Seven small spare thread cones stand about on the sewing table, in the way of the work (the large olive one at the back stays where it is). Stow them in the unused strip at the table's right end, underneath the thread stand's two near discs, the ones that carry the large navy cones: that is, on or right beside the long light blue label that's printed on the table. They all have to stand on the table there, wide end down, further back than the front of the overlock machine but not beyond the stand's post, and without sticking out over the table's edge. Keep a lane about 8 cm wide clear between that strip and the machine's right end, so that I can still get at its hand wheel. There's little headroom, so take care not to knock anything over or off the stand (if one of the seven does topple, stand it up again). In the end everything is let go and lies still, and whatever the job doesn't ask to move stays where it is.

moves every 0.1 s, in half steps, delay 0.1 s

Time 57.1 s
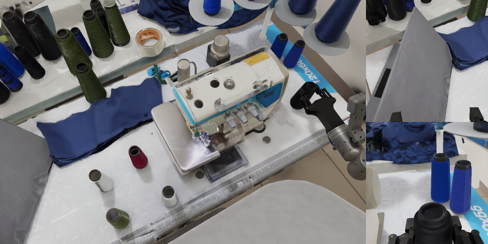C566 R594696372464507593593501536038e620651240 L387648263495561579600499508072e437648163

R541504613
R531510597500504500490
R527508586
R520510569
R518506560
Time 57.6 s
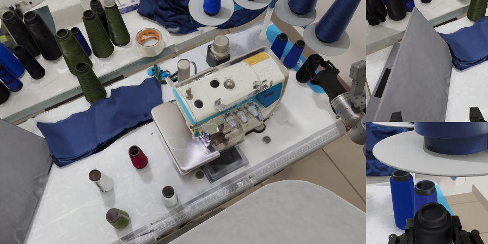C566 R602698395466507594594500534038e618655262 L387648263495561579600499508072e437648163

R514504549
R513504542
R509508533
R508508526
R504510515
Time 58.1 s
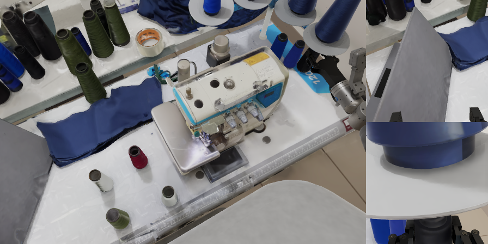C566 R605700404466507594594500534038e614656273 L387648263495561579600499508072e437648163

R503512508500502500490
R499510502500502500514
R498506499500500500513
R499502497500500500510
hold
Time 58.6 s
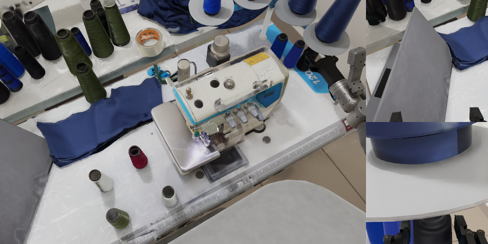C566 R605701405467507594594500533050e612656275 L387648263495561579600499508072e437648163

hold
hold
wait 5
R506500483
R513498464
R510500438
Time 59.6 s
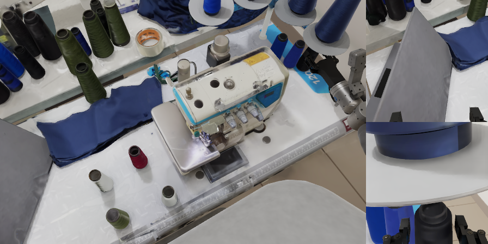C566 R606701402467507594594500533050e614656270 L387648263495561579600499508072e437648163

R502500421498498499500
R478504394496492498515
R460500379496490498515
R442502370496488498509
R436500374496486498500e504478393
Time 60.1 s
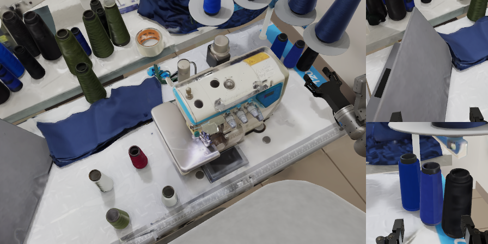C566 R597701373460509591592500540064e620652247 L387648263495561579600499508072e437648163

R433500386496486498500e497478408
R436498398496488498500
R430496405498484499500
R424498408497482501500
R412498407496480500500
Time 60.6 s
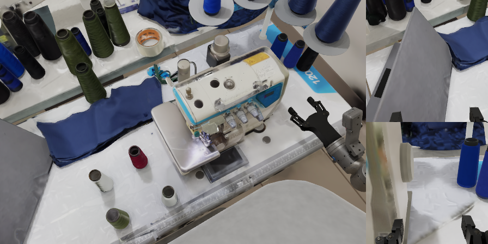C566 R579701347448512585585500552064e620646228 L387648263495561579600499508072e437648163

R402498404496478498500
R396496406496476498500e481484451
R394496407496476498500e478488454
R394494412497478501500
R394496412496476500500
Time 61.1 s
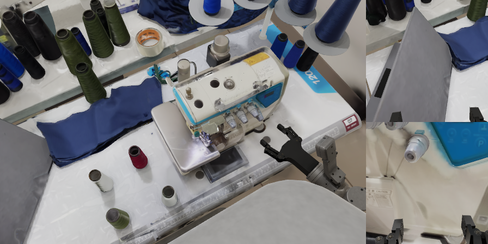C566 R554700326433515573573499568064e618642218 L387648263495561579600499508072e437648163

R391496412496476498500
R391496412496476498500
R392494415497476501500
R393494418498478499500e474502476
R394496425496480498500e472508480
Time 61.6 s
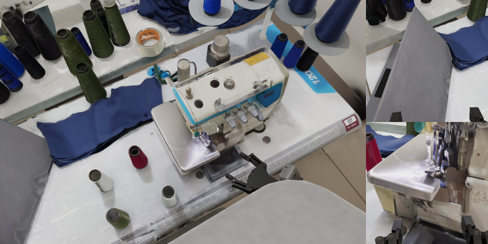C566 R527700303419519556557499582064e614640213 L387648263495561579600499508072e437648163

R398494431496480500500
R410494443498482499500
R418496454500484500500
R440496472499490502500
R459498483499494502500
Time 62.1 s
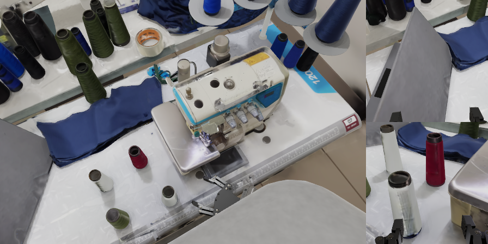C566 R505699290412520543544500590064e609643211 L387648263495561579600499508072e437648163

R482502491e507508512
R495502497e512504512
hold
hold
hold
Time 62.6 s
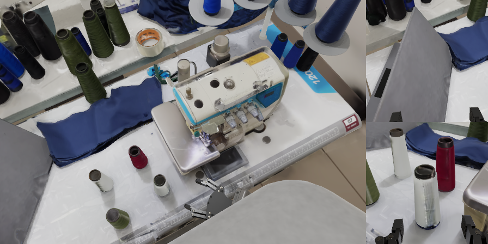C566 R503699289411520542543500590064e609644212 L387648263495561579600499508072e437648163

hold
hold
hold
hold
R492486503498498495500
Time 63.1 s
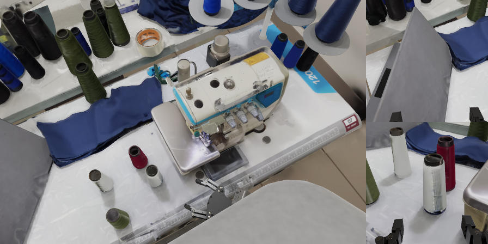C566 R503700289411520542543500590064e609644212 L387648263495561579600499508072e437648163

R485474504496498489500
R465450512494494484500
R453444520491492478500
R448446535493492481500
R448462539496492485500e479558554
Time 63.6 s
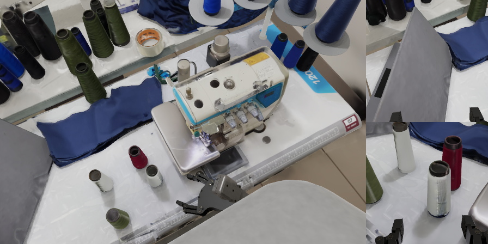C566 R494693293415542533537501593064e608648216 L387648263495561579600499508072e437648163

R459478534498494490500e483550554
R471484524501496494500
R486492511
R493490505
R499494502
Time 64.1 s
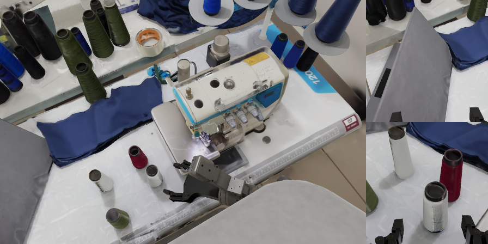C566 R489691297417546531535500594064e604655222 L387648263495561579600499508072e437648163

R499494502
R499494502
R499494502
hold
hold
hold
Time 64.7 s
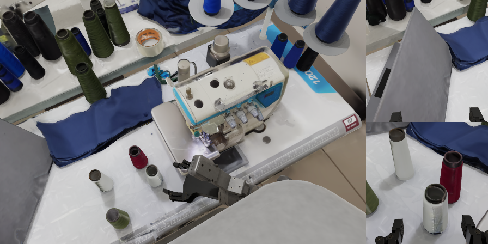C566 R489691297417545531535500594064e603656224 L387648263495561579600499508072e437648163

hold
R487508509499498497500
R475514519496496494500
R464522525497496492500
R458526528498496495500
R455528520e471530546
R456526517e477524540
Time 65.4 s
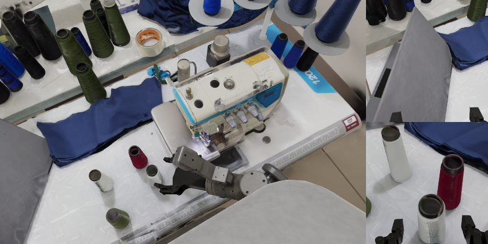C566 R481696303418550528533501594064e597662231 L387648263495561579600499508072e437648163

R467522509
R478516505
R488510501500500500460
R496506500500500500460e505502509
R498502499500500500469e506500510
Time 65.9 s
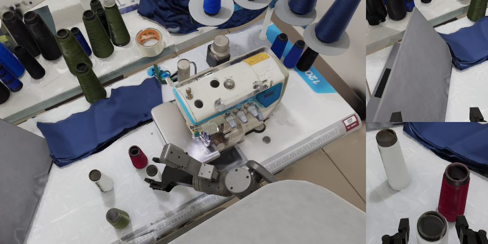C566 R476698304418550528533501595032e593665235 L387648263495561579600499508072e437648163

R501504498501500498488
R501504498501500498489
R501504498501500498489
R503504499500500500489
R503492499
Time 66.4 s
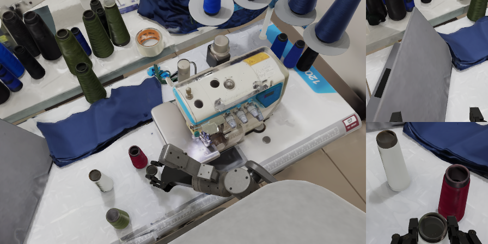C566 R476698304418550528532500595032e594665236 L387648263495561579600499508072e437648163

R502480501
R500482500
R497486501
R497494501
R497494501
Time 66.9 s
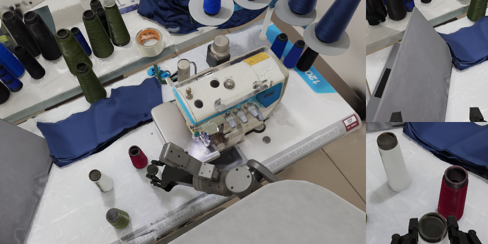C566 R476697304418550528533500595032e594665236 L387648263495561579600499508072e437648163

R497494501
R498494499
R498494499
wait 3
R512494484500496500490
R524488467500494500490
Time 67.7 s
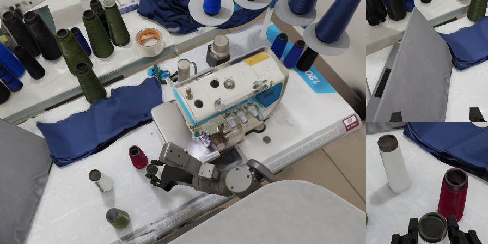C566 R477695302418550527531500595032e599662235 L387648263495561579600499508072e437648163

R552488447500490500490
R574488433500486500490
R596496448499486497490
R606500469499488497490
R616504502
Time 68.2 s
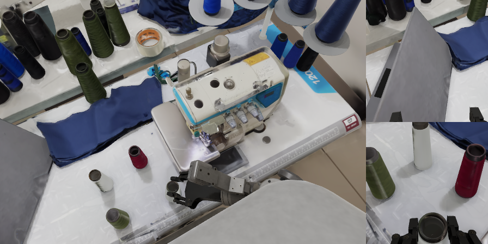C566 R495692291415549518520500598032e614652230 L387648263495561579600499508072e437648163

R620506522
R626502542499508497490
R628500552500514496490
R629498559502522496490
R631498565499528497490
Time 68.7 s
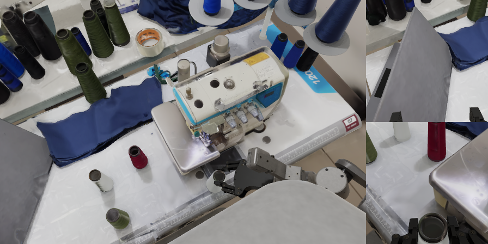C566 R525690301416548524528500596032e627636224 L387648263495561579600499508072e437648163

R631502569497534496490
R628500575500538496490
R624502579499540497490
R620502584501542498490
R614506590501544498490
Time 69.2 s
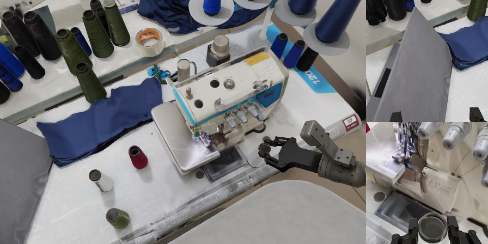C566 R556689320429549550557500582032e625631216 L387648263495561579600499508072e437648163

R610506595498544499490
R603506600500544500490
R597506604501544498490
R580506602500542500490
R565504604502540501490
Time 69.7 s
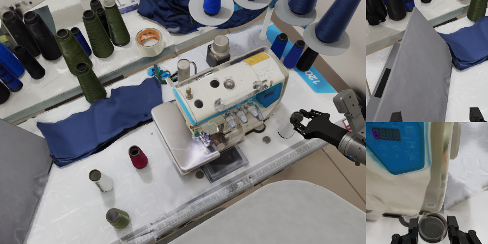C566 R582691348456551574586500551032e618643222 L387648263495561579600499508072e437648163

R547504611502540501490
R534506618502540501490
R517504621501536503490
R507504619501536503490
R501504609504534502490
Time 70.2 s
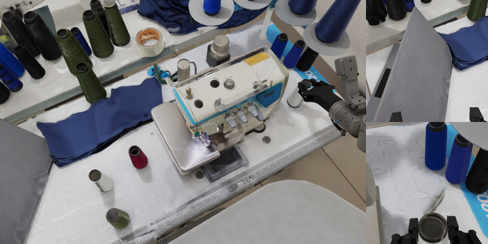C566 R590693374482551584598499521032e610657237 L387648263495561579600499508072e437648163

R495510599501530503490
R495516584499524502490
R494512573501520503490
R498516550501514503490
R497518534499510502490
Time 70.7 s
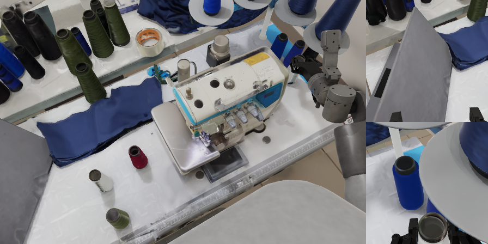C566 R589696394499549587600500501032e598667255 L387648263495561579600499508072e437648163

R500518518497506501490
R498516508
R502512501500502500514
R501508498500500500513
R501508498500500500510
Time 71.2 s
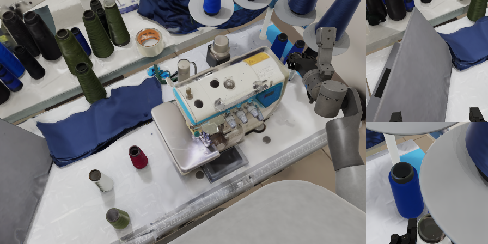C566 R589698396501549587600500499043e596667258 L387648263495561579600499508072e437648163

R503508499
R502508496
R502506496
R501504498
hold
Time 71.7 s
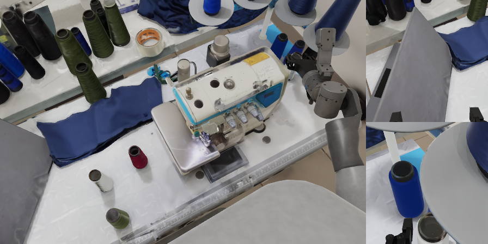C566 R589699396501549587600500499044e597667255 L387648263495561579600499508072e437648163

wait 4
R501500480
R500498462
R503496442500492500500
R505496429497486501500
R514498407496468498521
R517496391495452497521
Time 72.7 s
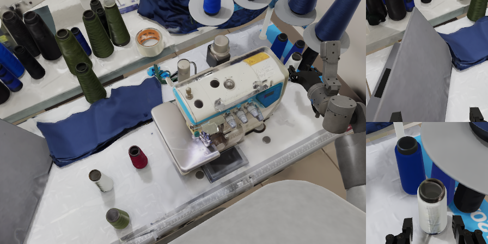C566 R588698381488550586599502512052e603662244 L387648263495561579600499508072e437648163

R518498382494452495512
R504498385494454495500
R477500387495458496500
R458498393496462494500
R431496394495464496500
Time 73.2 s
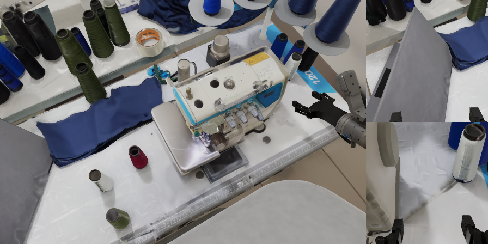C566 R585698352458555572586500550064e619646226 L387648263495561579600499508072e437648163

R416496393497464496500
R403496392498462499500
R401496393497460501500
R395494399497458501500
R392496402500458500500
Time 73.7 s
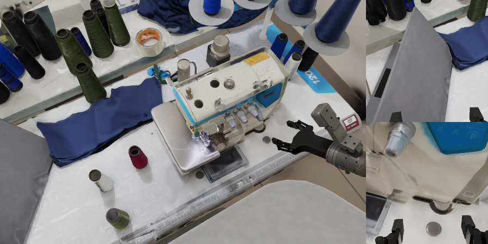C566 R559698323436557551562499579064e624635218 L387648263495561579600499508072e437648163

R387494406501456503500
R384494409500456504500
R380494416502460505500
R377494419503462508500
R379494424503468508500
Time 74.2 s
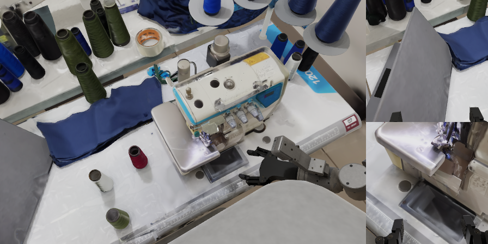C566 R533698303422555528533500594064e626635222 L387648263495561579600499508072e437648163

R381494430503472508500
R383494435501476512500
R384494440503478512500
R385500447501482512500
R384500451500482513500
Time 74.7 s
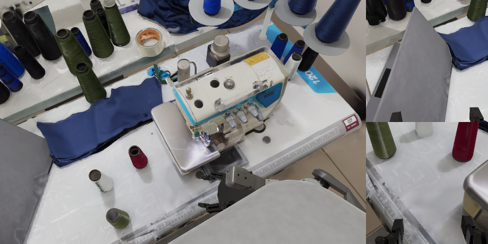C566 R504699287413549512513500599064e620647230 L387648263495561579600499508072e437648163

R376502458500482513500
R370502462500480513500
R381496470500482513500
R398496478501484512500
R429496486500488509500
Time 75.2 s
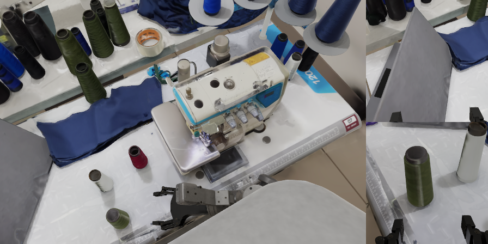C566 R474700278408539498498500600064e605661237 L387648263495561579600499508072e437648163

R455496492501492507500
R479498497
R492498498
hold
hold
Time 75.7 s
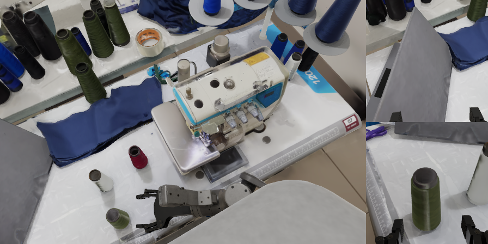C566 R468699277407537495494500600064e597665241 L387648263495561579600499508072e437648163

hold
R485500495499498502500
R470500492499496502500
R452502493500494504500
R443506495500496504500
R445510494
R452512495
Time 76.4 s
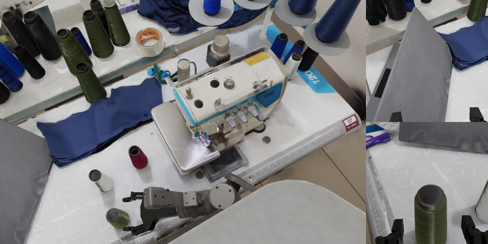C566 R458701275407535492491500600064e591668243 L387648263495561579600499508072e437648163

R466510497
R478506500e490506526
R488502501500500500460e500504522
R500504500501498498460
R502502501500500500469
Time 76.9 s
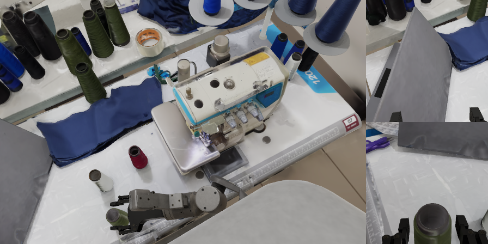C566 R452702275406534492491500600038e587669246 L387648263495561579600499508072e437648163

R502502501500500500484
R502502501500500500484
R502502501500500500484
R502490501
R502478501
R500480500
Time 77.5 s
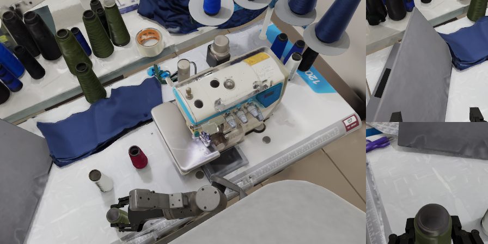C566 R453701275407535492491500600038e587669247 L387648263495561579600499508072e437648163

R498488499
R500496500
R500496500
R498494499
R498496499
hold
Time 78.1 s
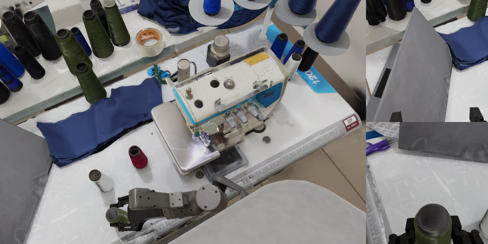C566 R452700275406534492491500600038e589669246 L387648263495561579600499508072e437648163

hold
R520494505500504500490
R539490512500508500490
R575488525500518500490
R600486532500524500490
R620490533499526497490
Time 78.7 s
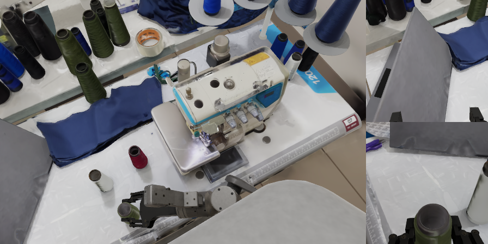C566 R469696280406534504504500600038e601662239 L387648263495561579600499508072e437648163

R629492535499528497490
R632496539500530500490
R632502539500530500490
R624504537499528497490
R615504537499526497490
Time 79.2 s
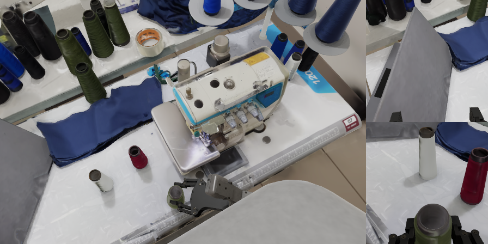C566 R498695290409533526528500596038e618648227 L387648263495561579600499508072e437648163

R610502544499524497490
R610506548499524497490
R607502555501526498490e512454466
R606504557499526497490e505462467
R609506565499528497490
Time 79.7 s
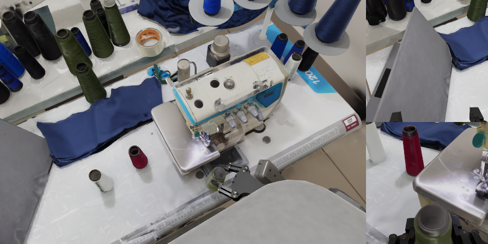C566 R524694303417534545548501587038e625635219 L387648263495561579600499508072e437648163

R614508572501528498490
R616506578501530498490
R615506579499530497490
R610504581501528498490
R606504580501528498490
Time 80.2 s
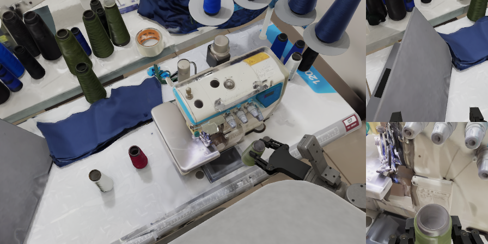C566 R555695324433534566571501571038e624632217 L387648263495561579600499508072e437648163

R606502584501528498490e486522502
R609502588501528498490e486530507
R602500589501528498490
R590502585501526498490
R579500591503522499490
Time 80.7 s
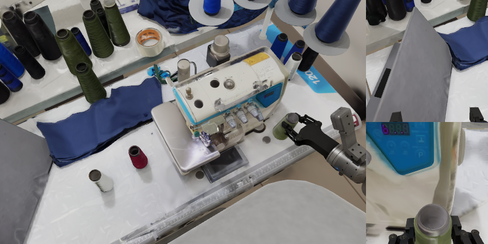C566 R577695343449535579584501554038e623638221 L387648263495561579600499508072e437648163

R573500597501522498490
R568500608501522498490
R562502616502520501490
R555504613502518501490
R547504607503518499490
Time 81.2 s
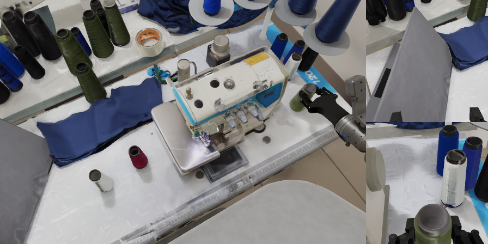C566 R594696369464535587593500538038e623647235 L387648263495561579600499508072e437648163

R536508592502514501490e482538571
R528512584502512501490
R523512568500510500490
R517510557500508500490
R513512542500508500490
